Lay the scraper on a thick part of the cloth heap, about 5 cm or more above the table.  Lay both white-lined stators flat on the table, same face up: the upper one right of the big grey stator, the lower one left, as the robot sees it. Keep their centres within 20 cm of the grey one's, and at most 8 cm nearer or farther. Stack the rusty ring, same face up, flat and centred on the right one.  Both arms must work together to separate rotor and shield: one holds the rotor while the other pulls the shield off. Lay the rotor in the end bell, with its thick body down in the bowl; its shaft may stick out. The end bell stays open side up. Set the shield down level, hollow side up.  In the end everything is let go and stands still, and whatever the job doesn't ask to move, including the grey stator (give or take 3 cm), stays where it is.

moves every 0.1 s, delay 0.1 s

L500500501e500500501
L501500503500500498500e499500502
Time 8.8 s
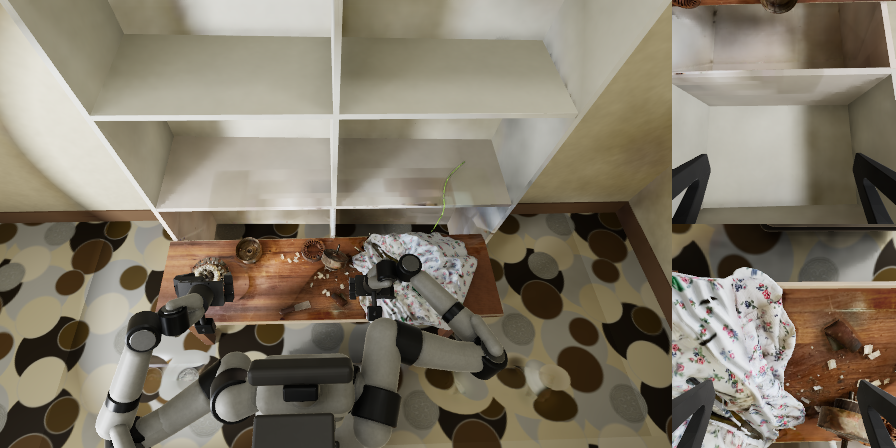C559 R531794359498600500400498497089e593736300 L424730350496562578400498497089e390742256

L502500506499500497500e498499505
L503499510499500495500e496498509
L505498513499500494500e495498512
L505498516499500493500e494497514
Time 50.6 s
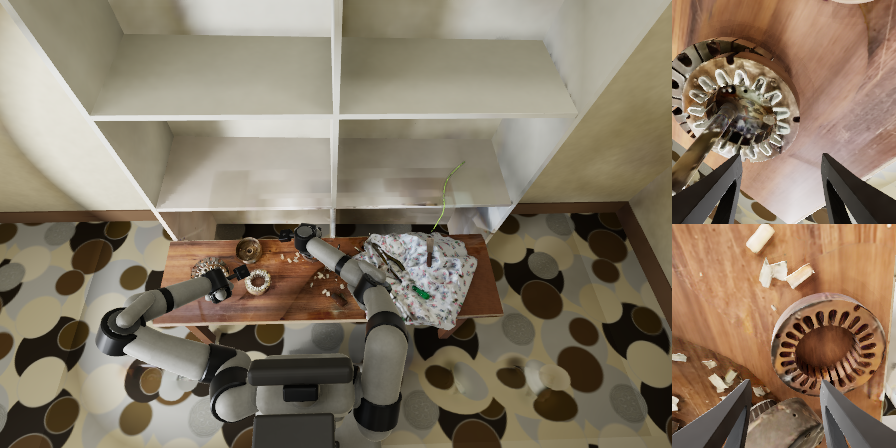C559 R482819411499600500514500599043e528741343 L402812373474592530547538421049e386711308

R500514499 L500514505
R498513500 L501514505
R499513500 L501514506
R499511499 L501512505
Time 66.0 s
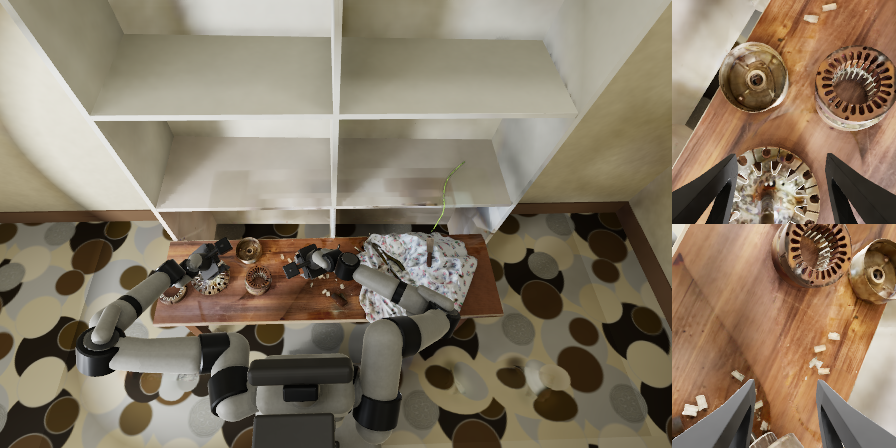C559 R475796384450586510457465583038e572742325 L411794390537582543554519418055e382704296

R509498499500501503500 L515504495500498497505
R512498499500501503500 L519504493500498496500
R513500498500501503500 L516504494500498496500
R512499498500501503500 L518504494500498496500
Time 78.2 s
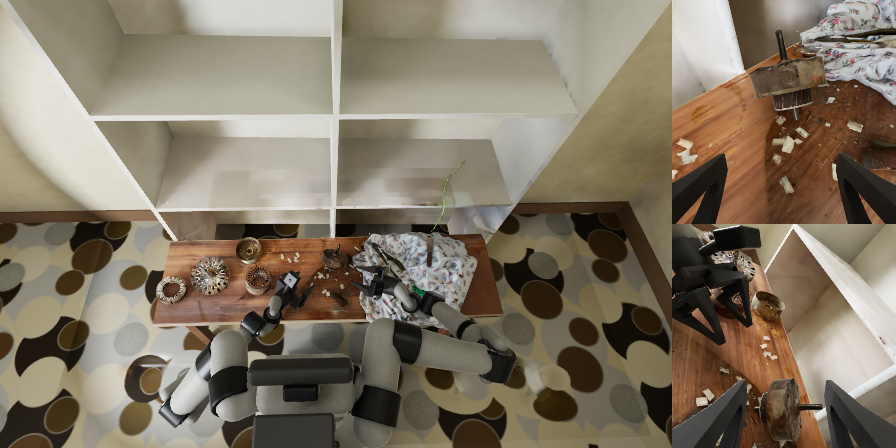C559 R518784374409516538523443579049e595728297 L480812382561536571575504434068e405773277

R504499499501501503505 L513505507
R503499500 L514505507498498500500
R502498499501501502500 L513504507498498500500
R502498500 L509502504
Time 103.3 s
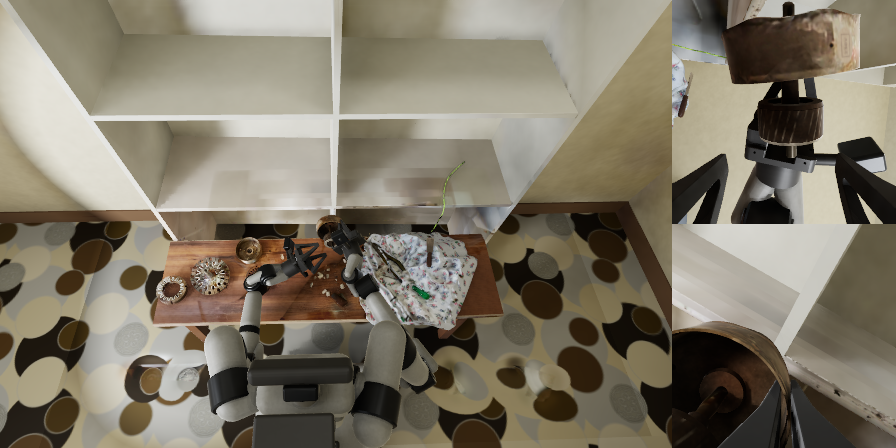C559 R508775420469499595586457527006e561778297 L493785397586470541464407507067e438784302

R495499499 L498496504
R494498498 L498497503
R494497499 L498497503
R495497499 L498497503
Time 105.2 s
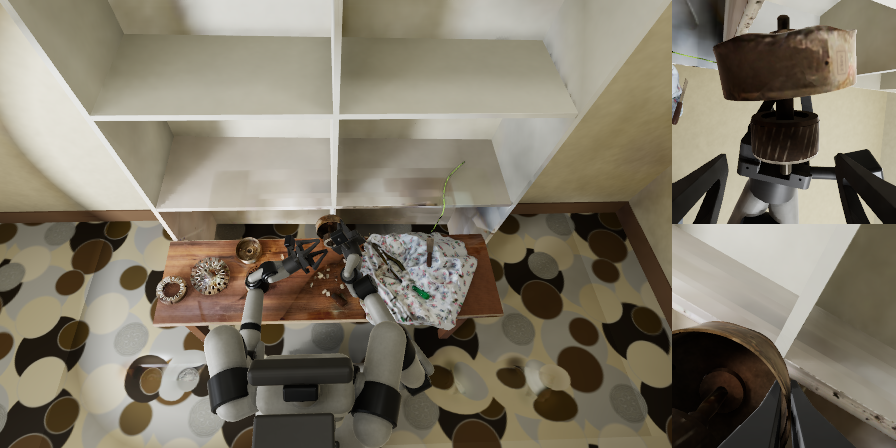C559 R508775420469499595586457527006e559780296 L494783400585470543464407507067e439784304

L507496504
L506497503
L507498502
L508498502
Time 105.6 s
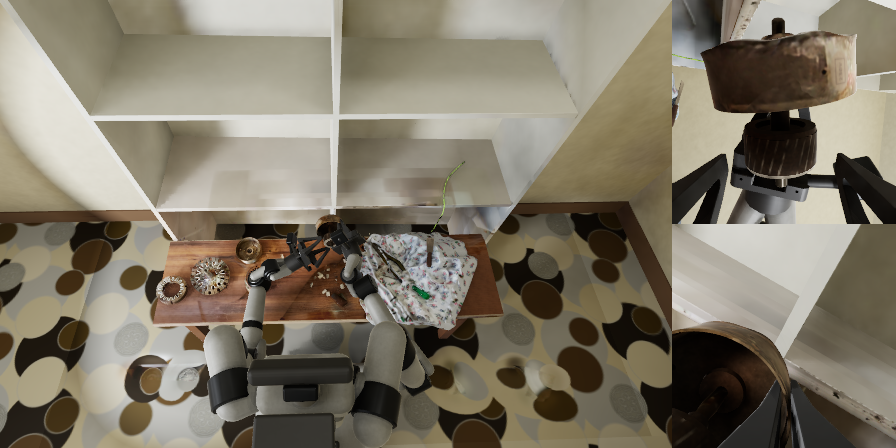C559 R508775420469499595586457527006e559780296 L496781402585469543463407507067e440783305

L509498503
L508498503
L508498503
L509498502
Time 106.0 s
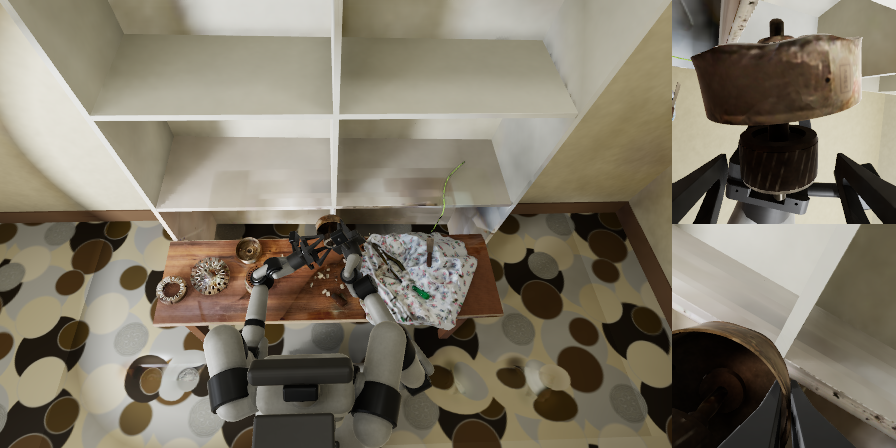C559 R508775420469499595586457527006e559780296 L498780403585469543463408507067e441783306

L509499503
L508499503
L508499503
L507499502
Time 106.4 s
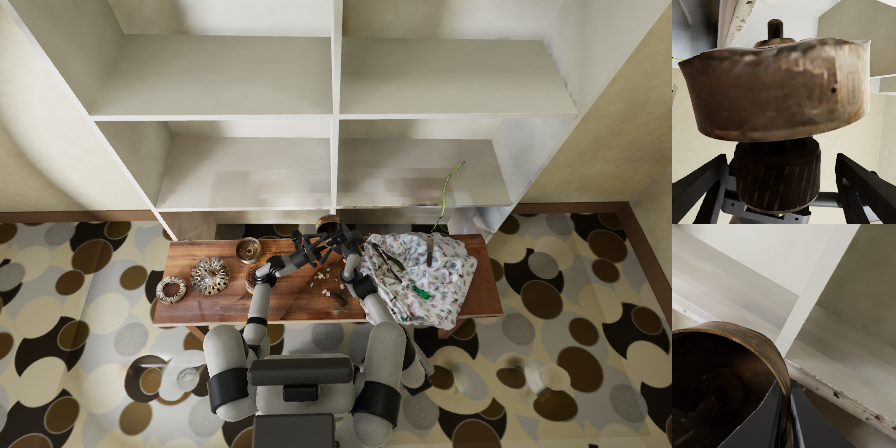C559 R508775420469499595586457527006e559780296 L500779404585469543463408507067e442782307

L508499501
L508499502
L507499501
L504500500
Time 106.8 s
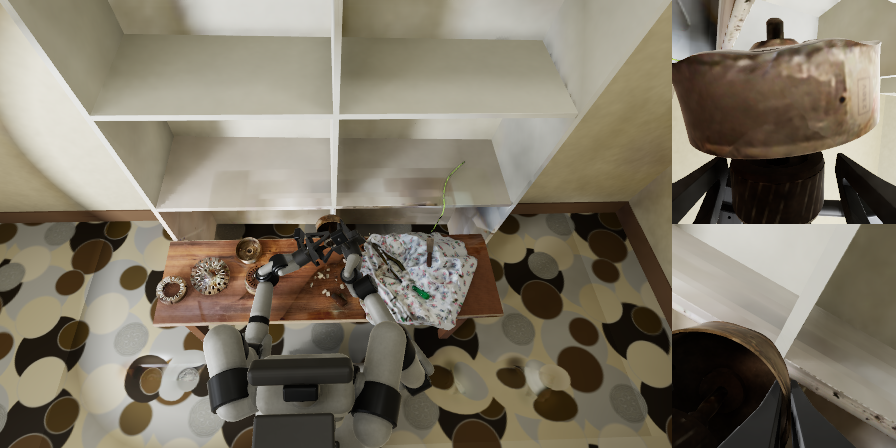C559 R508775420469499595586457527006e559780296 L502779405585469543463408507067e443782308

L502501500
L502501499
L502501500
L502501500
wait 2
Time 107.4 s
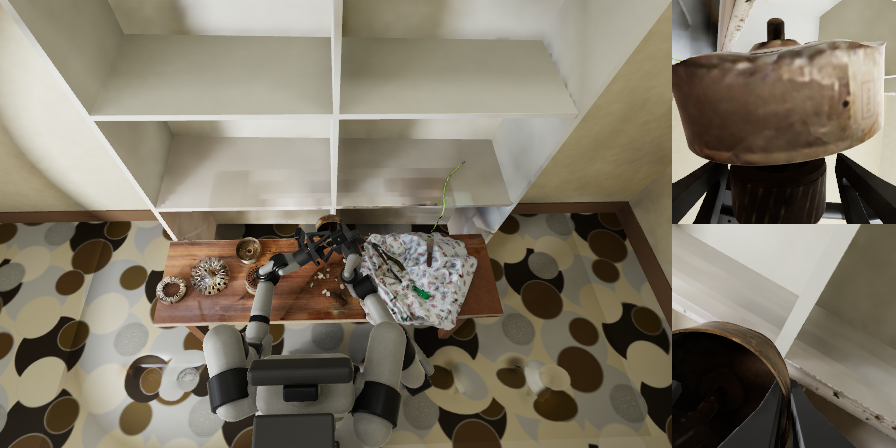C559 R508775420469499595586457527006e559780296 L503779405585469543463407507067e443782308

hold
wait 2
L501500499500500500460
L501501500500500500460
L501500500500500500460
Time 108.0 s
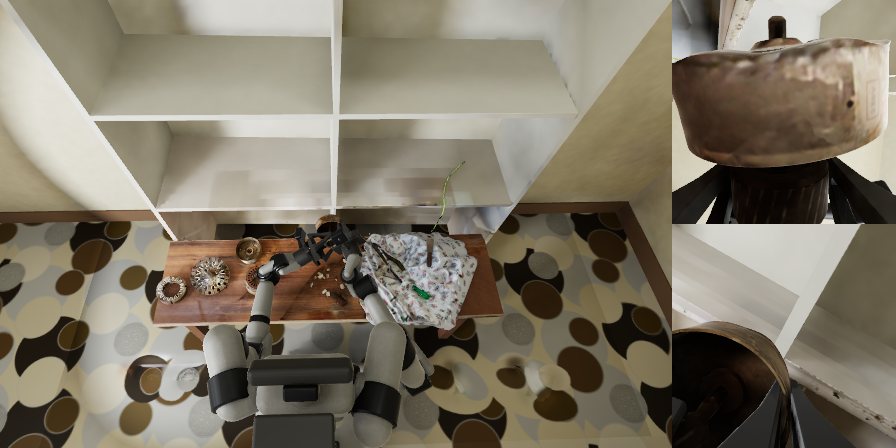C559 R508775420469499595586457527006e559780296 L503779405585470543464407507052e443782309

L500500500500500500460
L500500500500500500460
L500499500500500500460
hold
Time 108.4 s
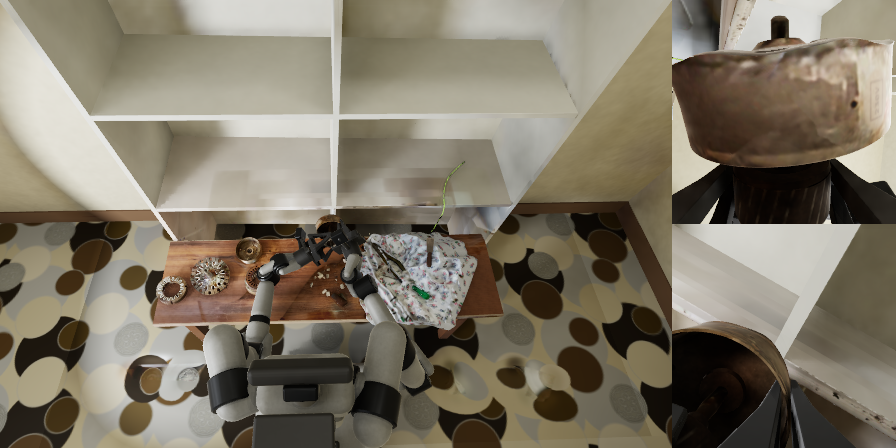C559 R508775419469499595586457527006e558780296 L503779405585470543464407507051e443782309

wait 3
R500501499502501500495
R500501498505502500495
R499501496506502500495e482512489
R499502495505502501495e478514486
R498501494503501502495
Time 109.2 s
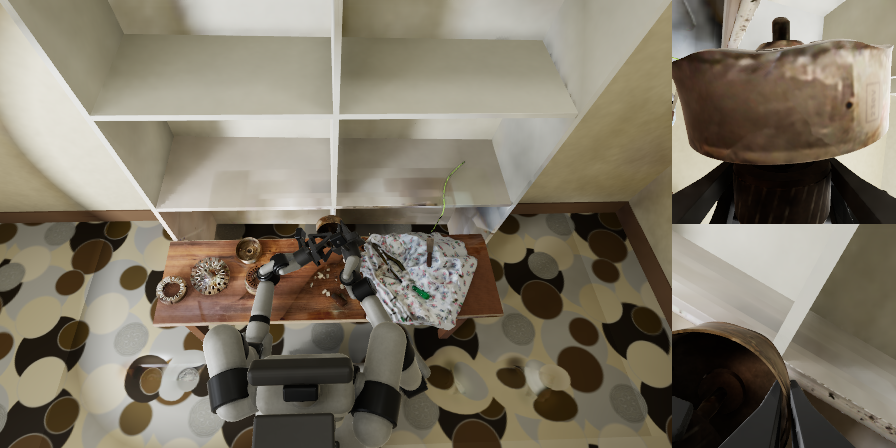C559 R508775419472494596586455522006e556782294 L504780405586471543465407508051e443782308

R498500493
R498500493
R497499492e486508487 L499498501
R496499491501500500495e483509486 L498498502
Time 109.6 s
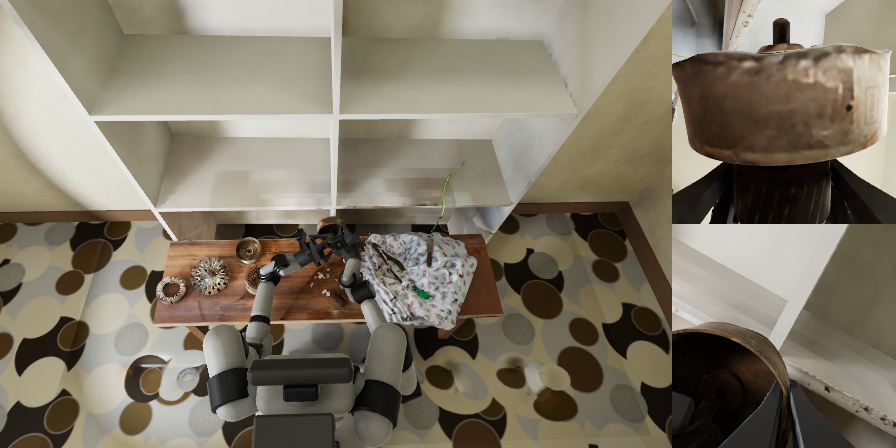C559 R509775418473492596587455520005e552784291 L504780404586471542465407508051e443782308

R495499492 L497498503
R494499492 L496498504
R500500500500500500495 L497498505
R500500500 L497498505
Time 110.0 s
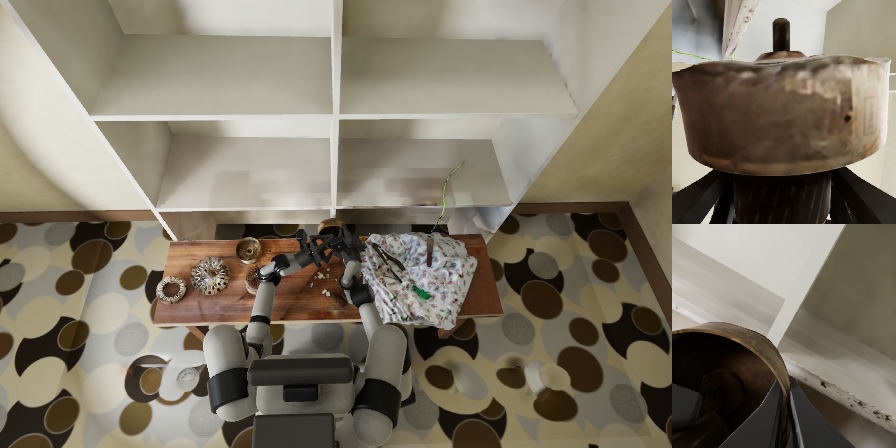C559 R509775416475492596587455519005e549786288 L505780404586471542465407508051e443782308

L497497504
L497497503
L497498503
R500502500500500500514 L497499503
R500502500500500500511 L497498502
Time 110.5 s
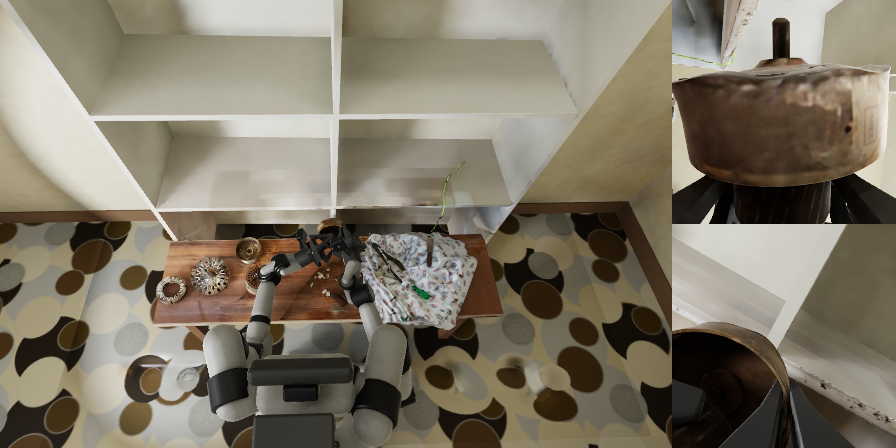C559 R509775416475491596587455519006e549786288 L504780404586471542464407508051e444782308

R501503500499500500509 L498499502
R502504500e491504496 L501498499
R502504500e489504495 L501498499
R502503499 L501498499
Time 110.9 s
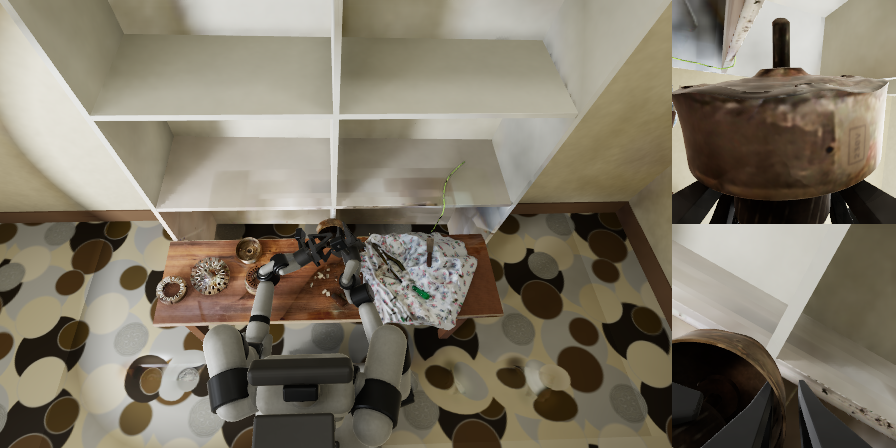C559 R509774416474491596587455519015e548786288 L503780405586471543465407508051e443782309

R503502494 L501498499
R504501488 L501498499
R504501488 L501498499
R506502488
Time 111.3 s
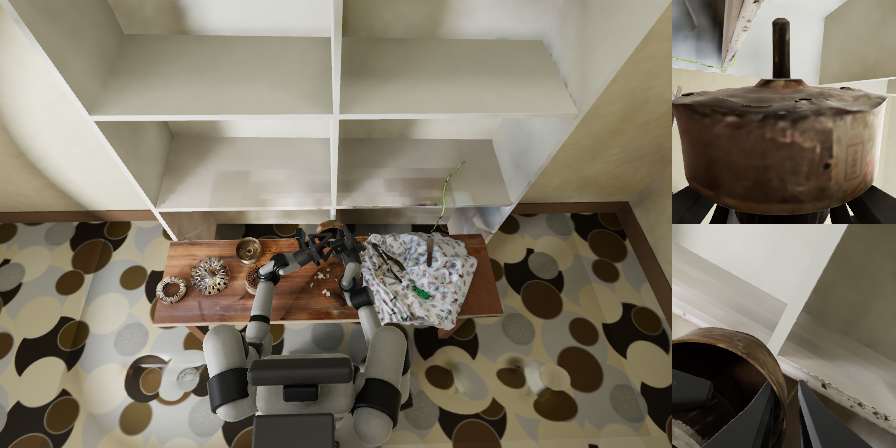C559 R509774413474491596588456519016e547787285 L503780405586471543465407508051e443782309

R507502487e498502484
R507501487500499499500e498502483
R509502490500496499500
R513502492500495498500
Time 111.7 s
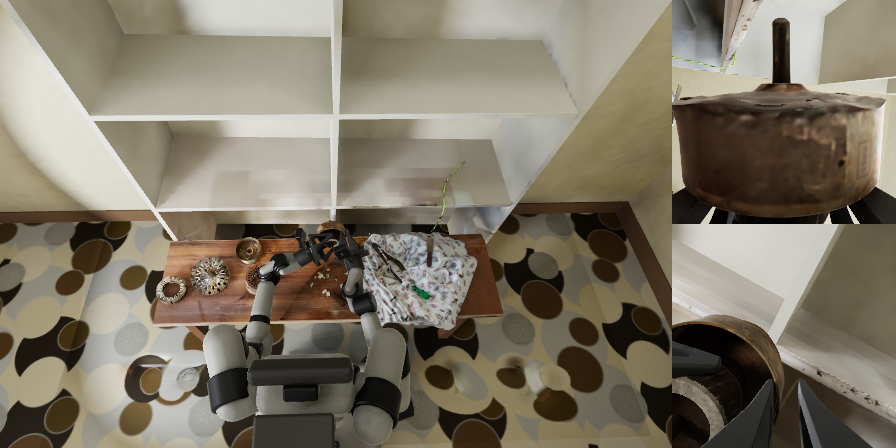C559 R511775409473491596587456521016e548787280 L504780405586471543465407508051e443782309

R515501492499494498500
R514501492499494498500
R508505492499494498500
R508506491499494498500 L498500499503500502490
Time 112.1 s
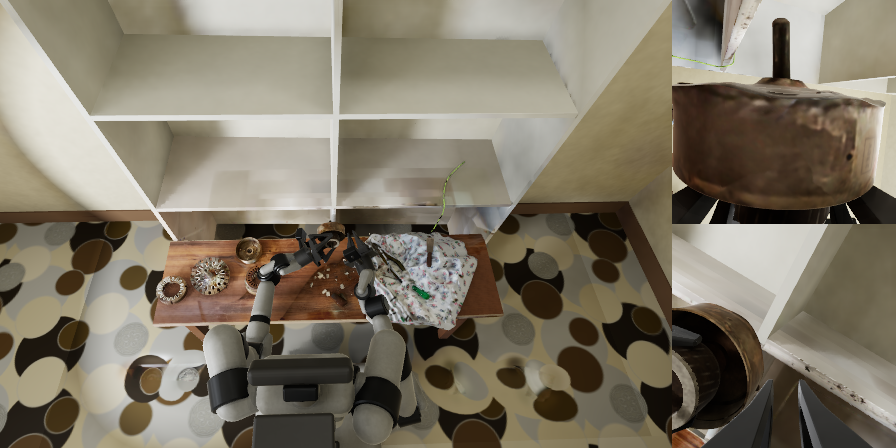C559 R517774407466491594585454526016e553786277 L504780405586471543465407508051e443782309

R508506489499492498500 L498501498505501504490
R509506488499491497500 L497501497507502506490
R508507487498491497500 L498500496508503507490
R505506491498493498500 L499497498506502504490
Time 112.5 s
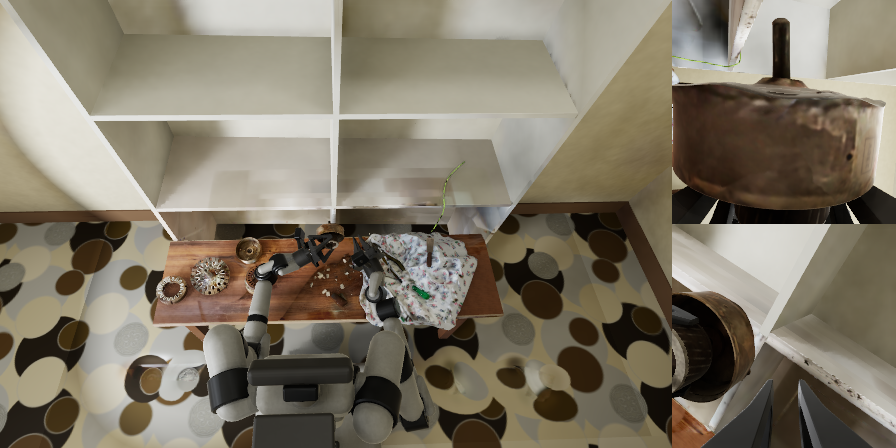C559 R521774404457492590580452535016e557784274 L503781404588474540470405503051e442781309

R503506489499493498507 L499498497506502504490
R502506486499491498507 L499499495507503506490
R504509484498490497505e516490490 L497500495508503507490
R502510485498490497500e515491492 L498499496508503506490
